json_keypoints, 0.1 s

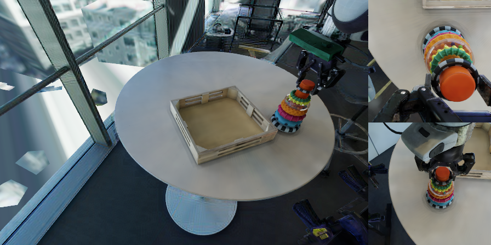R 534 -86 178, 0 0 -100, 99 -15 0, 62. Camera 271 523 549, 60 -34 -72, -48 -88 1
{"arm": {"points": [533.6, -86.6, 297.7, 493.4, -79.8, 177.7, 574.1, -92.4, 177.7]}}

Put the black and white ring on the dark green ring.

{"arm": {"points": [535.3, -87.5, 274.7, 514.8, -80.9, 154.8, 556.5, -87.0, 154.7]}}
